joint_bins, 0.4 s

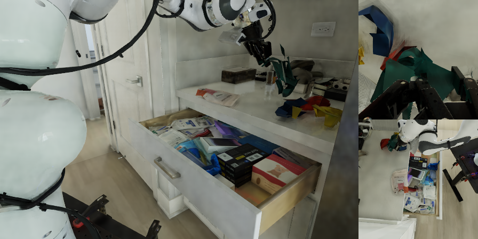R joints 19 36 -44 -80 13 137 25, 786 -240 194, 40 -35 -85, 71 70 5, 38. Camera -122 -368 316, 81 45 -38, 48 -88 -3

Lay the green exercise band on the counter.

88 152 157 175 142 124 80 0
